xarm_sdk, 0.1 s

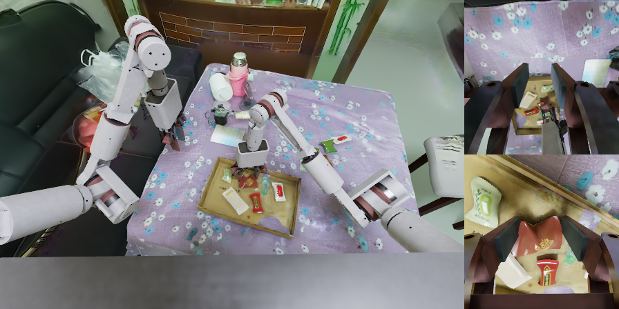R 471 -67 24, 1 1 -100, 15 -99 -1, 53. L 498 145 197, 1 -1 -100, 95 -30 1, 30. Base. Head 0 57. Camera 117 1 716, 54 -2 -84, -1 -100 1
right.set_servo_cartesian([470.9, -67.1, 23.9, -179.6, -0.4, 8.7])
right.set_gripper_position(572)
left.set_servo_cartesian([497.8, 145.0, 197.5, 179.5, 0.5, 72.7])
left.set_gripper_position(325)
base.move(0.0, 0.0, 0.0)
head.move(0.0, 57.3)

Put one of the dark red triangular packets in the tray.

right.set_servo_cartesian([470.8, -67.1, 24.1, -179.7, -0.4, 8.7])
right.set_gripper_position(547)
left.set_servo_cartesian([497.8, 145.2, 197.4, 179.5, 0.5, 72.7])
left.set_gripper_position(331)
head.move(0.0, 57.2)
